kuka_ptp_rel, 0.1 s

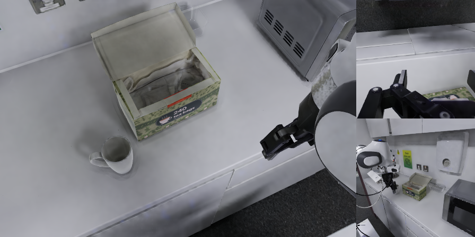R joints -2 -46 -8 -142 2 100 -7, 321 -42 264, 8 11 -99, 4 99 11, 88. Camera 178 233 785, 46 -20 -86, -40 -92 0

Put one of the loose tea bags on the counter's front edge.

PTP_REL {A1 0.72, A2 3.91, A3 1.69, A4 1.23, A5 0.65, A6 3.28, A7 1.92}
